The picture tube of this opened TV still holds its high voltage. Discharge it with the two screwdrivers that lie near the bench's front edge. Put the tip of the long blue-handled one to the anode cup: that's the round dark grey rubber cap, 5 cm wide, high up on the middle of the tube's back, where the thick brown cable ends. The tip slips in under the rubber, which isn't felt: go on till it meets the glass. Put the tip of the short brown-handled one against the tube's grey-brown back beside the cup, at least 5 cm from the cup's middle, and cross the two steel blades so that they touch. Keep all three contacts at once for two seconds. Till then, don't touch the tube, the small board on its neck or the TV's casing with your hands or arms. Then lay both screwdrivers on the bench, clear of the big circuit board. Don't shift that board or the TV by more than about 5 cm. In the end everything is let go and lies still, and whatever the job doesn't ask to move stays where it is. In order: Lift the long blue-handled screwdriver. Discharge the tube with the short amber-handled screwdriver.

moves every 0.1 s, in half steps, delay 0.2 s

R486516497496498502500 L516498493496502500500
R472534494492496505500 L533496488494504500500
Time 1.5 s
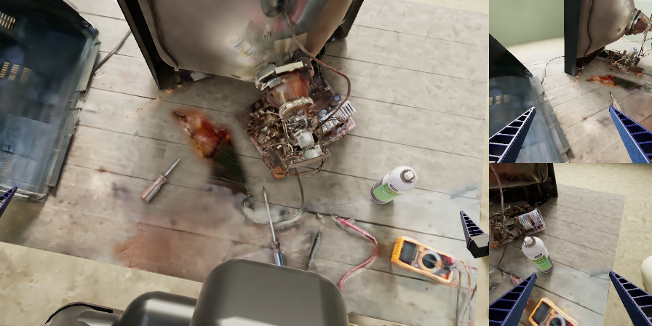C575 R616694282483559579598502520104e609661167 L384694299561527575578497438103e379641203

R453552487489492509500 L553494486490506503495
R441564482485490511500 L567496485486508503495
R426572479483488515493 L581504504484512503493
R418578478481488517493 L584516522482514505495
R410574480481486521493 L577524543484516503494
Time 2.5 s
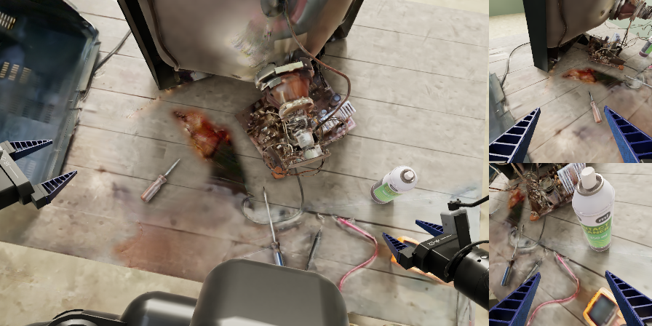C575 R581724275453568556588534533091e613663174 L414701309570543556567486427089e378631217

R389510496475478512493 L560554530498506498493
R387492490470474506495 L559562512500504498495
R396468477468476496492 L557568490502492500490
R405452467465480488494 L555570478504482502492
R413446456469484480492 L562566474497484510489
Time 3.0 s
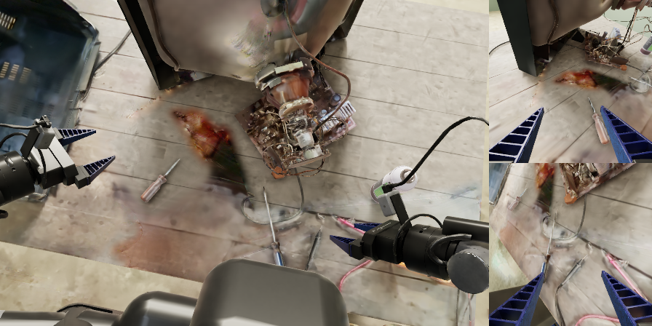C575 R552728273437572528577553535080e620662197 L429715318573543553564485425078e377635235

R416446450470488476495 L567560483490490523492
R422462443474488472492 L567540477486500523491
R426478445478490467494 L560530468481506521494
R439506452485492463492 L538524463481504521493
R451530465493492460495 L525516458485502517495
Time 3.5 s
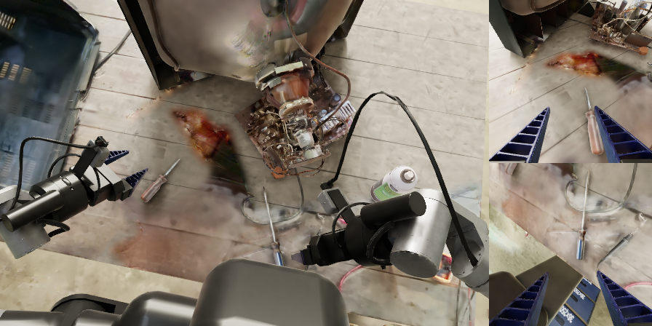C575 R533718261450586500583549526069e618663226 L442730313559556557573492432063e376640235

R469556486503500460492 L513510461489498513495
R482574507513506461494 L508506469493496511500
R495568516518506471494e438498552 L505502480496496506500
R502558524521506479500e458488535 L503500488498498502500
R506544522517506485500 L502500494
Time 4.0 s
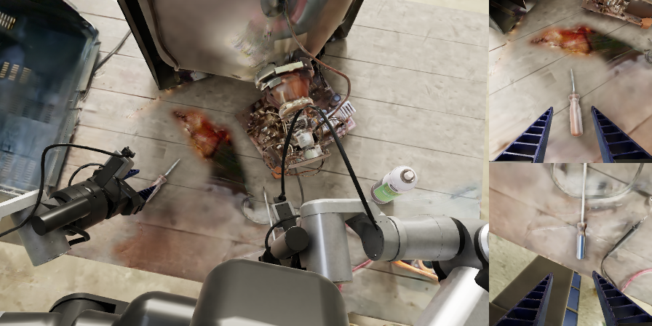C575 R521728256483599498596517523057e595669257 L446735304548572549574495433054e376642233

R505532516513506489500
R505520512510504493500
R503512508506502496500e491476513
R500506504e495472510
R502502504
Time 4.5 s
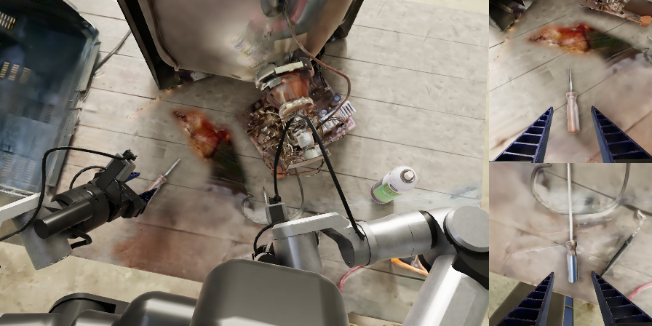C575 R522739261496599513598502518054e587669263 L447735302547573549575496434054e376643232

hold
hold
hold
R498518500502498502491 L500524498500496504493
R498538498502498502491 L500548496503492508493
R501546490498498500491 L506556496502494504491
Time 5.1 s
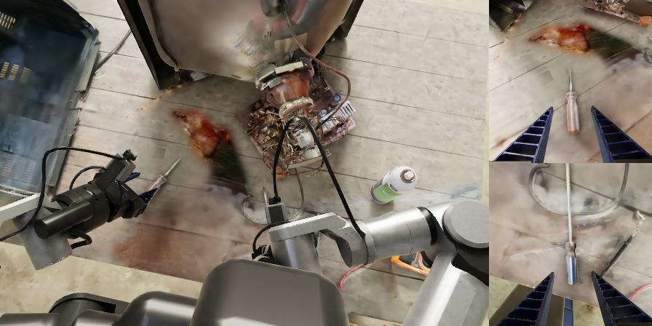C575 R522740262496599515598501518052e586667264 L446736302546574549576496435053e376645232

R501546492498498500495 L508556495500496502494
R502538496 L502546500500496502495
R502528496 L502532502
R500514496 L498516502
R500506496 L498506502
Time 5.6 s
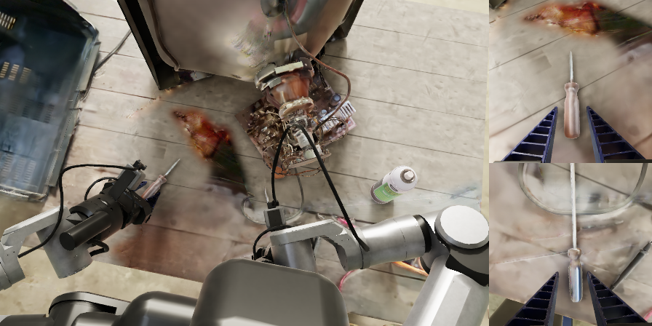C575 R522750261496599515598501519041e587672262 L447749301541575552579500438041e376662228

L500500502
hold
R500504498 L500504502
R500508498 L500508502
R500508498 L500508500
R500510498 L500506500
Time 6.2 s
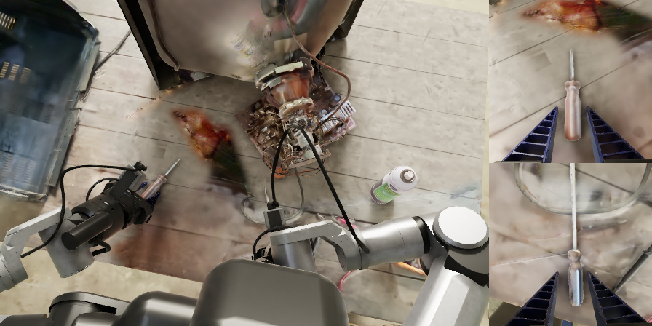C575 R522752261496599515598501519041e587673261 L447751301541575552579500438041e376664228

R500510500 L500508500
R500508498 L500508502
R500500500 L500500500
L500500500
R500498500
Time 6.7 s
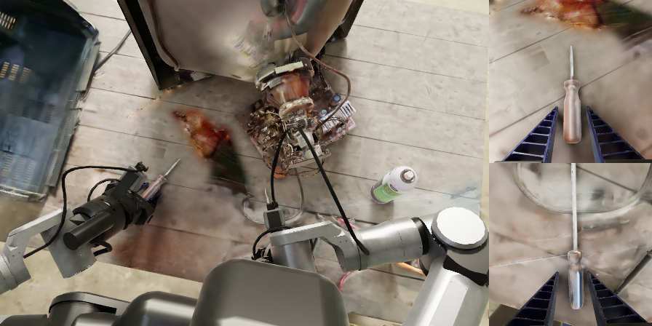C575 R522753261496599515598501520041e587674261 L447753301541574552579500438041e376666228

hold
R500498500500500500490 L500498500500500500491
R500496500500500500490 L500498500500500500491
R500496502500500500463 L500498500500500500464
R500498502502500500468 L500498500500500500468
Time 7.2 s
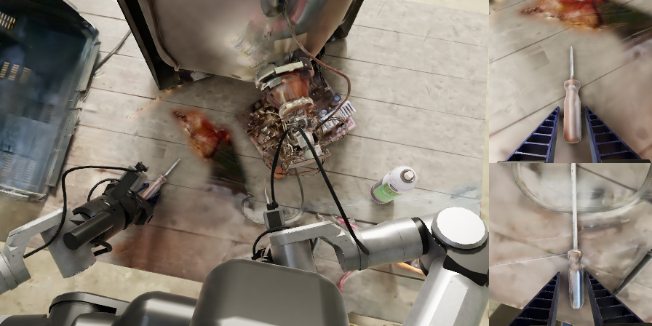C575 R522753261496599515598501520034e587674261 L447753301541575552579500438034e376665228

R502500502502500500480 L500500500500500500482
R502500500500500500480 L500500500500500500481
R500500500500500500480 L500500500500500500481
hold
hold
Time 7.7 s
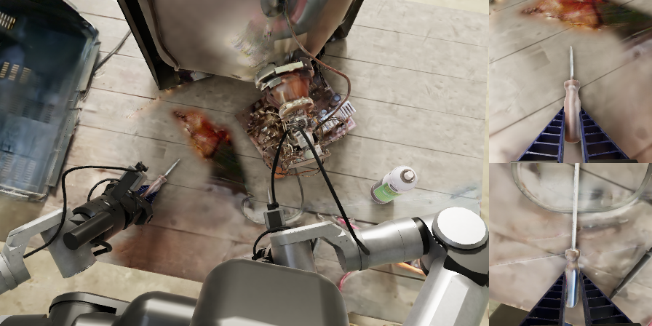C575 R522752261496599515598501520021e587673261 L447752301541575552579500438020e376665228

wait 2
R498482500 L502476502
R496464500 L502454504498498498490
R478446502498496506490 L515442519493488490490
R466438500497494510490 L526442528487478485490
R450432501497494516490 L539438537483474481490
R438430500497492520490 L543440539479472479490
R438426508498492522490 L547430539479472479490
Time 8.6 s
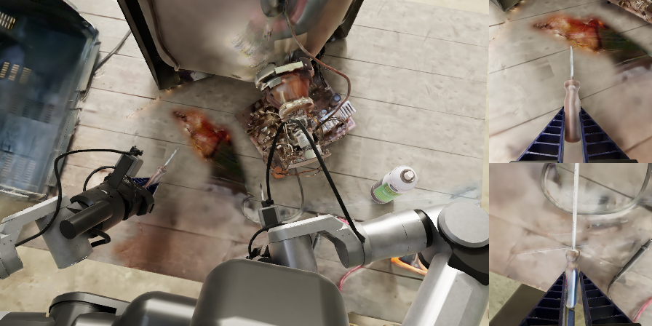C575 R517741260490599512597507522021e586668264 L450741305541576551586487450020e376658233

R447422516498494522490 L548424533479472479490
R458418527498500522490 L552414526479472479490
R464416533498502524490 L552406520477472480490
R473414540500504526490 L551400514477472480490
R479414544500504526490 L551400510477472480490
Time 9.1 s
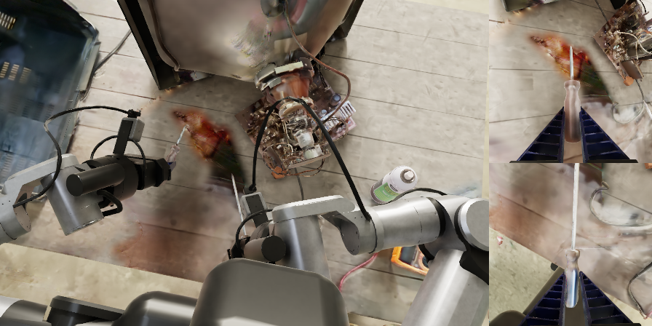C575 R503721263470595507593527526021e586662265 L463722311543579543590461482020e379656247

R487416547498504528490e535504478 L551404506479472479490
R493416547496506532490e536514471 L550406504479472479490
R503422546494508534490 L550410502477472480490
R507426546495508536490 L548412505477470480490
R513434545494508534490 L549412509479468479490
